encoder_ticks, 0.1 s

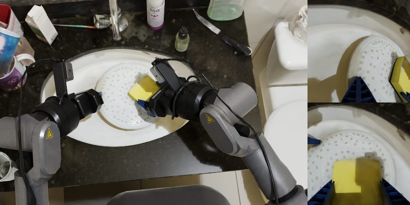R joints -22 -25 19 -102 133 -62 80, 433 -34 -17, 41 59 -69, 66 -72 -21, 67. L joints -15 5 1 -111 -152 -81 -108, 437 97 -12, 52 -42 -74, 2 -86 50, 0. Camera 122 -19 990, 27 -3 -96, -9 -100 0
1799,1761,2259,887,3563,1337,2954,67,1880,2101,2062,790,324,1130,822,0

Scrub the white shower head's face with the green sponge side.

1806,1759,2260,903,3552,1345,2939,26,1890,2101,2057,792,317,1123,821,0
